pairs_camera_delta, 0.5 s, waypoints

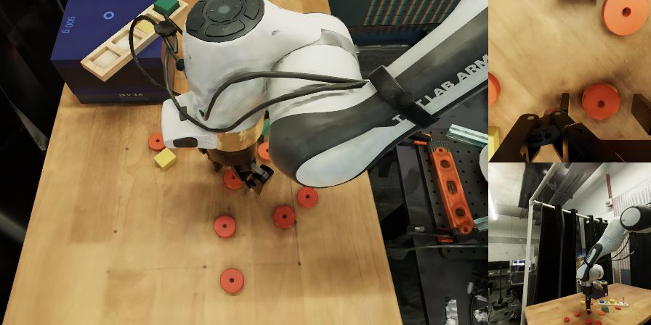R -18 26 594, 0 45 89, 78 56 -28, 62. Camera 554, 0 -45 -89

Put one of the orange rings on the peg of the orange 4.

position x=+0 y=+0 z=+0 grip=-52
